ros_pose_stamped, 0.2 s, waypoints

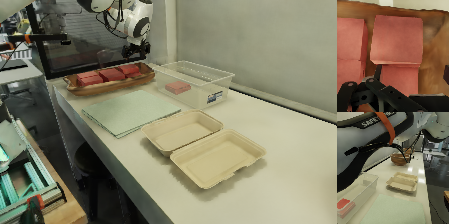R 692 356 111, 8 51 -85, 99 -16 0, 88. Camera 25 -689 409, 58 68 -45, 75 -66 -5
pose: {position: {x: 0.6923, y: 0.3563, z: 0.1113}, orientation: {x: -0.735, y: -0.622, z: -0.206, w: 0.175}}
gripper: {position: 0.0883}

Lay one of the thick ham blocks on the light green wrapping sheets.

pose: {position: {x: 0.6911, y: 0.3941, z: 0.1033}, orientation: {x: -0.740, y: -0.621, z: -0.197, w: 0.166}}
